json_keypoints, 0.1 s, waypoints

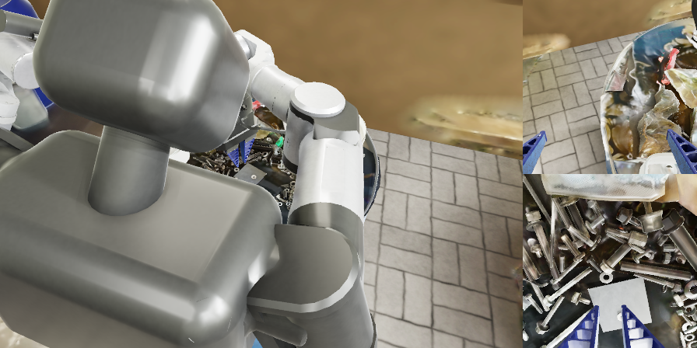R 405 49 43, -1 0 -100, 87 -49 -1, 20. L 438 317 201, 78 -22 -58, -25 -97 3, 103. Camera -172 -220 773, 59 22 -78, 35 -94 0
{"right": {"points": [406.0, 49.7, 162.9, 387.4, 59.1, 43.0, 422.7, 39.4, 42.7]}, "left": {"points": [344.0, 343.8, 271.2, 422.1, 257.6, 202.8, 453.4, 377.0, 199.5]}}

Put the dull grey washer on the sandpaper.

{"right": {"points": [406.9, 59.3, 160.9, 388.2, 66.5, 40.9, 425.2, 50.4, 40.9]}}
